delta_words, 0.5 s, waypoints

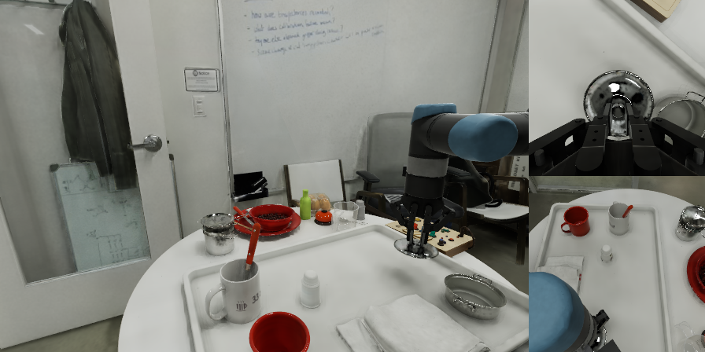R 353 302 549, 0 100 0, 87 0 -49, 15. Camera 414, -1 25 97, 100 3 0

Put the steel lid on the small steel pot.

R right 68 down 13 near 101 cw 4 close 15
